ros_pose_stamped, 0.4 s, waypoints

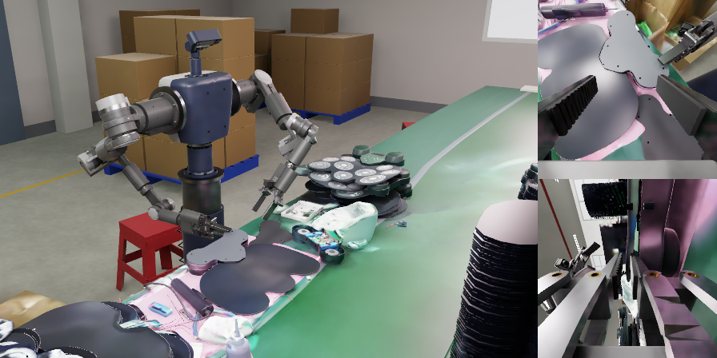R 280 -187 66, 100 9 -1, -1 4 -100, 11. L 400 -158 152, -30 -53 -79, -87 49 0, 73. Camera 1333 -1481 873, -53 78 -34, 83 56 0
right_pose: {position: {x: 0.2801, y: -0.1868, z: 0.0655}, orientation: {x: -0.514, y: 0.489, z: -0.467, w: 0.528}}
right_gripper: {position: 0.0105}
left_pose: {position: {x: 0.4000, y: -0.1581, z: 0.1520}, orientation: {x: 0.477, y: -0.818, z: 0.163, w: 0.279}}
left_gripper: {position: 0.0727}

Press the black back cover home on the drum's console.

right_pose: {position: {x: 0.2570, y: -0.1851, z: 0.0669}, orientation: {x: -0.519, y: 0.478, z: -0.458, w: 0.540}}
right_gripper: {position: 0.0111}
left_pose: {position: {x: 0.4000, y: -0.1582, z: 0.1520}, orientation: {x: 0.477, y: -0.817, z: 0.163, w: 0.280}}
left_gripper: {position: 0.0748}
